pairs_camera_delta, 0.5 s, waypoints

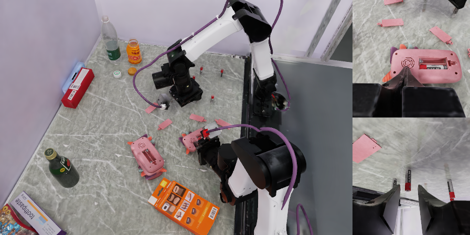R 74 -84 1055, 17 47 86, -56 -67 48, 31. L 69 90 938, -50 -56 66, 86 -41 30, 0. Camera 850, 1 -59 -81

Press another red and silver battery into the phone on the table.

R: position x=+4 y=+3 z=+6 rotation rx=-0.1 ry=+0.1 rz=+0.0 grip=+1 | L: position x=+1 y=+5 z=+2 rotation rx=-1.5 ry=+0.5 rz=-0.1
